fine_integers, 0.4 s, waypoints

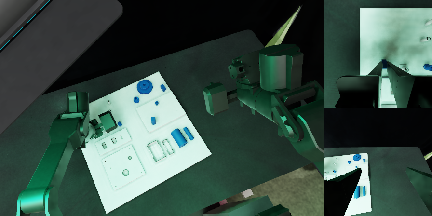R 352 -261 286, 77 -3 -64, -3 -100 1, 86. L 461 143 38, 34 5 -94, 12 -99 -1, 7. Camera 131 -8 757, 41 -14 -90, -36 -93 -2
35232,-26123,28625,28213,-314,13225,8584,46065,14303,3817,-30627,-1860,-5378,688

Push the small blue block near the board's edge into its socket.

35229,-26124,28608,28216,-314,13220,8600,46070,14174,4691,-30596,-1892,-5575,0
